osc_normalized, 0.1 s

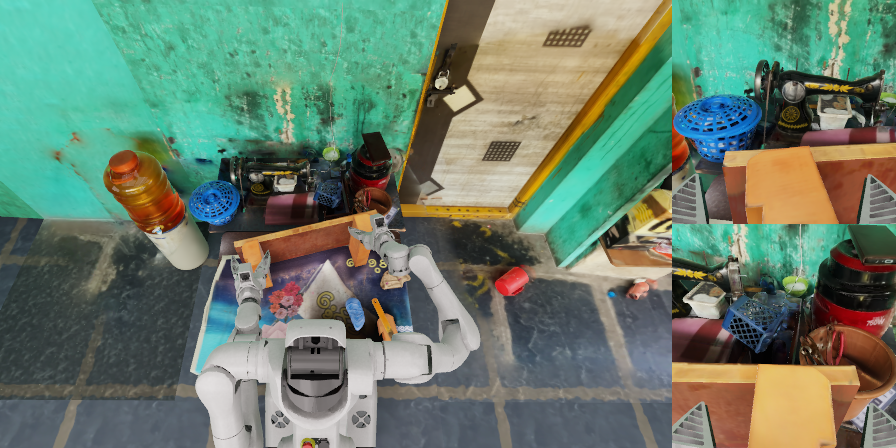R 554 -171 283, 73 20 -65, 27 -96 1, 117. L 425 261 274, 90 15 -42, 17 -99 1, 118. Camera -163 -19 1507, 51 -3 -86, -1 -100 3

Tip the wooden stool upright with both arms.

[0.016, -0.010, 0.010, -0.003, -0.001, -0.002, -0.97, 0.004, 0.002, -0.002, 0.007, -0.002, 0.009, -0.97]
